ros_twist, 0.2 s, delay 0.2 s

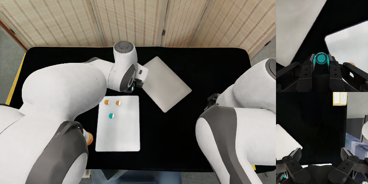R 325 -247 297, -1 1 -100, -100 1 1, 85. L 565 44 68, 0 -2 -100, -95 31 -1, 26. Camera 183 -19 852, 41 3 -91, 3 -100 -2

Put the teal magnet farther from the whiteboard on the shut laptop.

right_twist: {linear: {x: 0.000, y: 0.000, z: 0.000}, angular: {x: 0.00, y: 0.00, z: 0.00}}
right_gripper: {position: 0.085}
left_twist: {linear: {x: 0.033, y: -0.121, z: -0.023}, angular: {x: 0.01, y: 0.01, z: 0.00}}
left_gripper: {position: 0.000}
